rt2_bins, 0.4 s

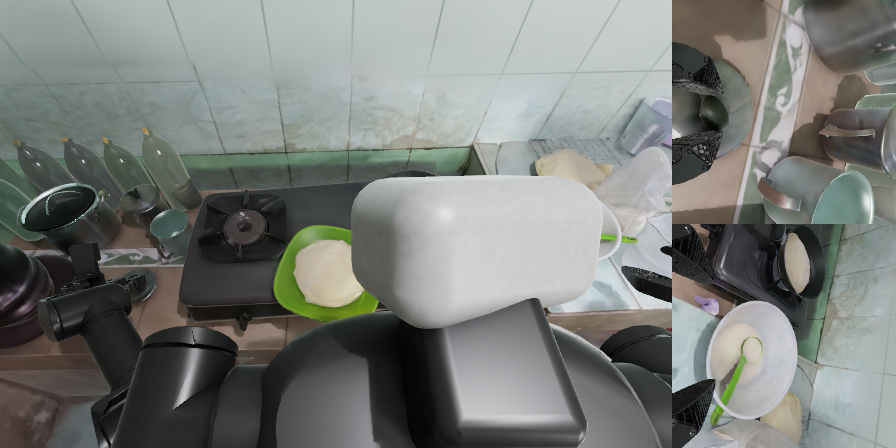R 271 -448 399, 75 31 -59, 39 -92 2, 92. L 406 665 49, 62 16 -77, 24 -97 0, 35. Camera -25 88 908, 59 0 -81, -1 -100 0

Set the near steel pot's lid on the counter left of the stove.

0 128 128 128 128 128 128 0 128 129 128 128 128 128 255
